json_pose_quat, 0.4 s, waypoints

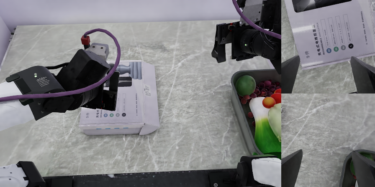R 339 -271 225, 79 17 -59, 21 -98 -1, 82. L 223 118 173, 68 -14 -72, -23 -97 -2, 84. Camera -124 5 701, 55 -2 -83, -4 -100 0
{"right": {"position": [0.339, -0.271, 0.225], "rotation": [0.051, -0.885, -0.093, -0.452], "gripper": 0.082}, "left": {"position": [0.223, 0.118, 0.173], "rotation": [0.034, 0.921, -0.109, 0.373], "gripper": 0.084}}

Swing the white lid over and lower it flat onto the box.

{"done": true}
